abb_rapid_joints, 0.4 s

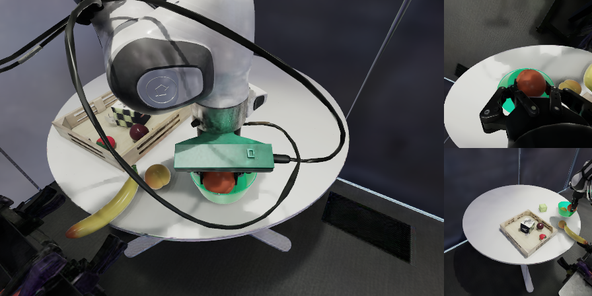R joints -22 30 -6 -125 8 155 -64, 488 -269 77, 0 0 -100, -51 86 0, 67. Camera 243 -423 463, 61 37 -71, 53 -85 1
MoveAbsJ [-22.3,29.8,-5.9,-124.6,8.0,154.7,-63.9], vmax, fine, tool0;
g_MoveTo 66.8;

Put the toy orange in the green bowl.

MoveAbsJ [-22.6,31.6,-5.7,-122.5,7.9,154.4,-64.0], vmax, fine, tool0;
g_MoveTo 27.3;
